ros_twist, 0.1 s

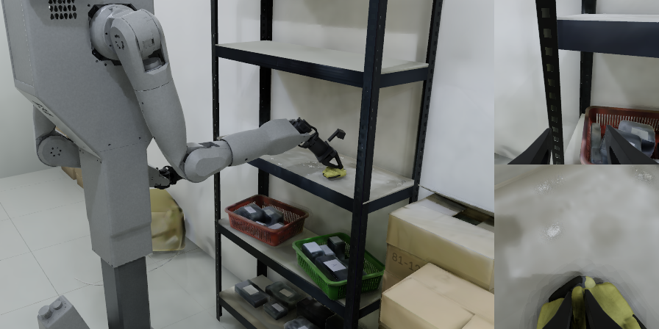R 701 -387 456, 59 -44 -68, -60 -80 0, 10. L 474 192 351, 98 21 -3, 21 -98 1, 42. Base. Camera -700 -1463 1096, 62 70 -34, 75 -66 0

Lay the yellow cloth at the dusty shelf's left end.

right_twist: {linear: {x: -0.075, y: -0.010, z: -0.048}, angular: {x: -0.02, y: 0.40, z: 0.06}}
right_gripper: {position: 0.005}
left_twist: {linear: {x: 0.000, y: 0.000, z: 0.000}, angular: {x: 0.00, y: 0.00, z: 0.00}}
left_gripper: {position: 0.041}
cmd_vel: {linear: {x: 0.000, y: 0.000}, angular: {z: 0.00}}
